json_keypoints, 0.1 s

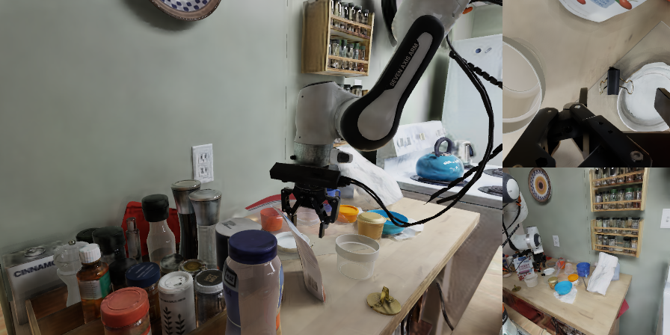R 448 233 65, 4 1 -100, 96 28 4, 67. Camera 52 770 368, 73 -65 -21, -67 -74 -1
{"arm": {"points": [444.2, 231.3, 184.8, 406.6, 220.2, 63.3, 490.3, 245.0, 66.5]}}

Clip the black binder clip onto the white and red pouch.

{"arm": {"points": [444.2, 231.4, 180.4, 405.7, 219.7, 59.1, 489.5, 245.3, 61.8]}}
